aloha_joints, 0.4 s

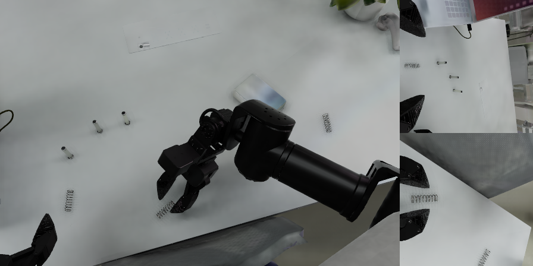R joints -37 -10 52 -72 18 10 76, 380 95 47, -26 56 -78, 90 44 1, 35. L joints 19 11 29 -155 -14 74 -55, 381 340 254, 80 -20 -57, -26 -96 -3, 92. Camera 163 79 888, 40 -11 -91, -27 -96 0
[0.328, 0.184, 0.505, -2.707, -0.243, 1.295, -0.955, 1.00, -0.647, -0.181, 0.907, -1.259, 0.319, 0.180, 1.335, 0.38]

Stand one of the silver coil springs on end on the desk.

[0.328, 0.184, 0.505, -2.707, -0.243, 1.295, -0.955, 1.00, -0.707, -0.173, 0.975, -1.174, 0.259, 0.132, 1.318, 0.38]
